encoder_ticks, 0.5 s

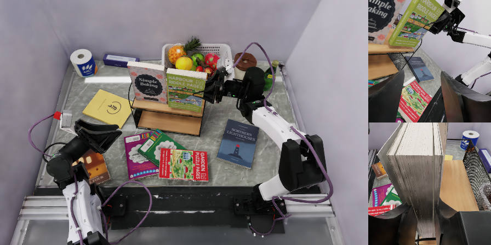R joints 14 87 58 29 -67 2, 339 -65 300, 16 99 1, 99 -16 0, 22. L joints 25 30 12 58 70 -77, 183 208 304, 64 -73 22, -69 -42 60, 55. Camera -185 2 969, 51 -2 -86, -1 -100 2
2206,3033,2706,2380,1289,2065,22,2334,2388,2188,2707,2842,1169,55

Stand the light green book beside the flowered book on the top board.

2186,3099,2742,2426,1275,2079,0,2334,2388,2188,2707,2842,1169,56
